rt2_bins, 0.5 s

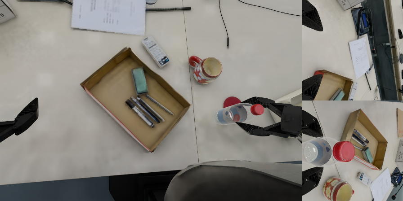R 216 -181 147, 25 72 -65, 94 -34 0, 63. L 271 454 226, 77 -29 -56, -36 -93 -1, 92. Camera 152 202 706, 19 -15 -97, -3 -99 15

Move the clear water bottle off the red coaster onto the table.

0 120 141 127 128 128 128 113 128 128 128 128 128 128 0
